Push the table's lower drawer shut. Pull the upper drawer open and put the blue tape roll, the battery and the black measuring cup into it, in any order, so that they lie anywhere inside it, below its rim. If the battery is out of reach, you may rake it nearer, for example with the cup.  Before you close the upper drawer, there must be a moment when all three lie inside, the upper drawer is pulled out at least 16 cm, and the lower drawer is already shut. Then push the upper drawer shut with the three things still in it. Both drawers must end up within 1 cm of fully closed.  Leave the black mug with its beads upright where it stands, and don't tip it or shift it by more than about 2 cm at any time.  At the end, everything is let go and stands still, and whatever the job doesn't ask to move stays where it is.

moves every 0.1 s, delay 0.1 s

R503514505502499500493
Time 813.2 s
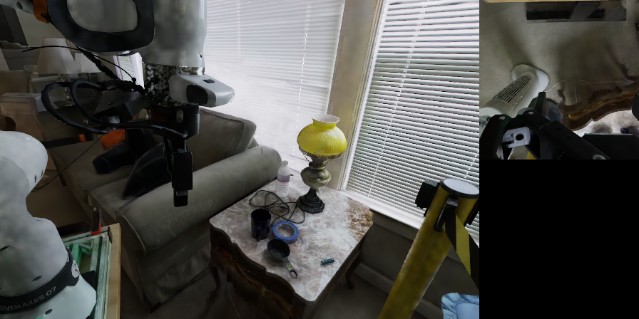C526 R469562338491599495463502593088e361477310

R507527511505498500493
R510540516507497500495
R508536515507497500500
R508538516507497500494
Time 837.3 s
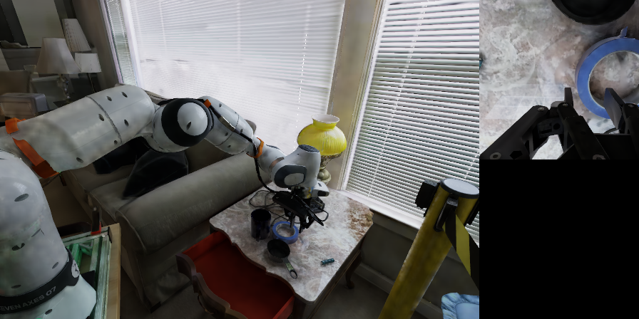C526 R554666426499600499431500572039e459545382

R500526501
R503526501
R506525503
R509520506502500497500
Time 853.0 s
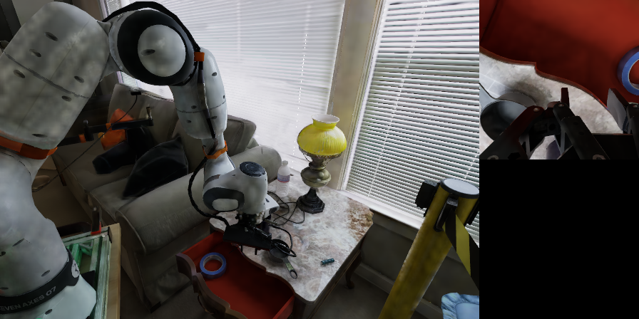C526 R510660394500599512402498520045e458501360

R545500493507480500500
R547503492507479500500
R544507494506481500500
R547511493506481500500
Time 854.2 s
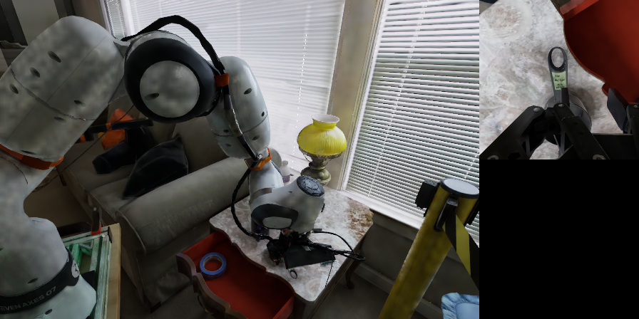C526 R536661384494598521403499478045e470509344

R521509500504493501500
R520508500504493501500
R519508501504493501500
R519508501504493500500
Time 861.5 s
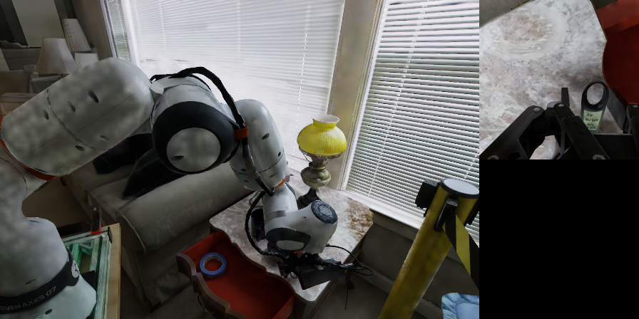C526 R543676385492597524405500468045e477526342

R498499499
hold
hold
hold
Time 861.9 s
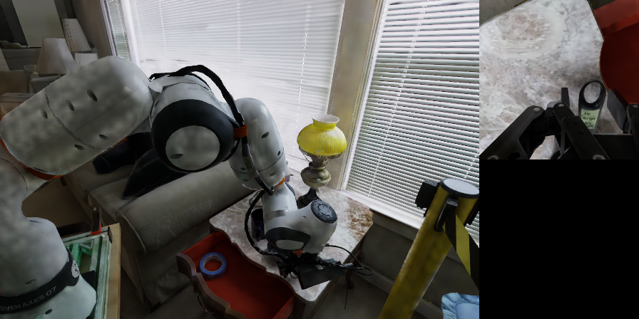C526 R542676385492597524405500468045e477525342

hold
hold
R500500500500500500460
R501500500500500500460
R501500500500500500460
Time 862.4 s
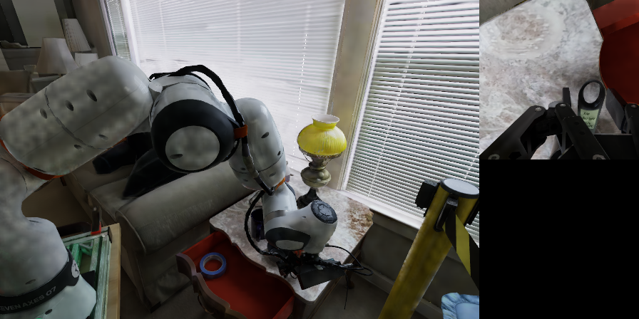C526 R542676385492597525405500468032e477525342

R501500500500500500468
R500500500500500500478
R500500500500500500479
R500500500500500500480
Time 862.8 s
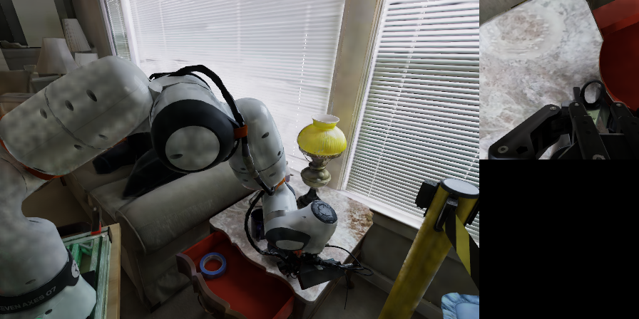C526 R542676385492597525405500468021e477524342

R500500500500500500480
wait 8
R498480499500498500490
R495460497500496500490
R485459492500489500490
R473465486500482501490
R464480481499478501490
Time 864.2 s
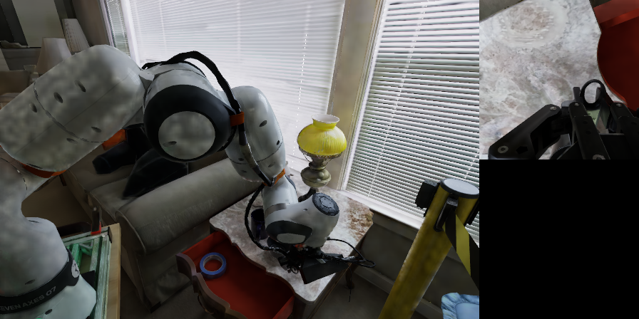C526 R541667384491597524408501461021e475519340

R460493479499476502490
R459501479499475502490
R461503480500475501490
R463507481500474501490
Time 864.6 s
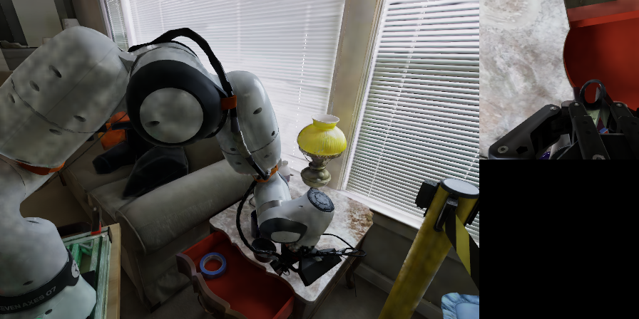C526 R530666378484597520420500439021e474513337

R465510481500474500490
R472521485500479500490
R479531489501483499490
R487536493501488499490
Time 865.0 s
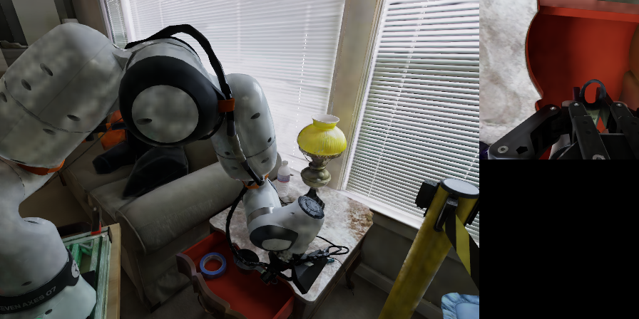C526 R520670372478596516437498423021e474513335

R496546496501492498490
R502553498501496498490
R508556499500498497490
R512545499
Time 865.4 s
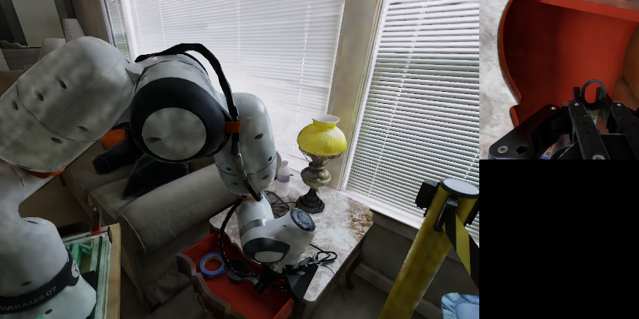C526 R515681371477596515441499419021e476520335

R514542499e512541500
R514538500e510538501
R514536500
R512533501
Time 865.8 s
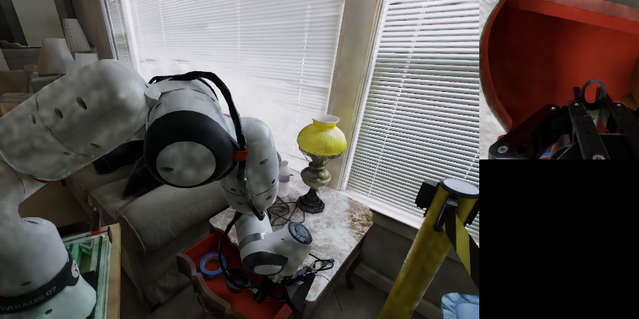C526 R516690371477596515443499418021e479528335

R511530501
R511527500
R511524500
R511523499
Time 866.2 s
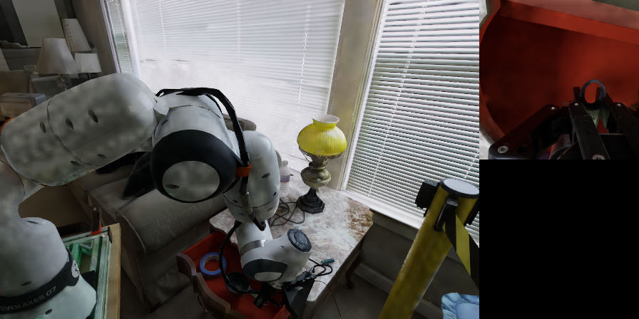C526 R516695371477596515443499418021e480533335

R510522499
R510519499
R509519499
R509519498
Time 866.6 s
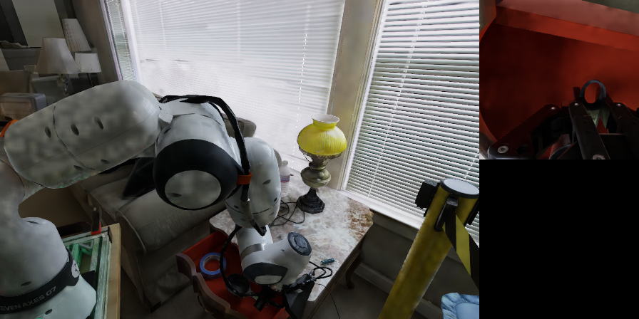C526 R516697372477596515443499418021e481535335

R509517498499501498520
R508515498499501498520
R508513498499501498520
R508512498499501498511
